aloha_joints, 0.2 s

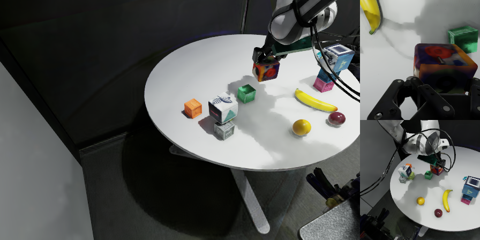R joints -10 51 3 -94 -9 156 16, 726 -81 139, 20 -4 -98, 26 97 1, 67. Camera 152 533 657, 65 -24 -72, -42 -90 -9
[-0.168, 0.887, 0.059, -1.634, -0.154, 2.718, 0.274, 0.76]

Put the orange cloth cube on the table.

[-0.197, 1.031, 0.040, -1.430, -0.137, 2.662, 0.270, 0.30]
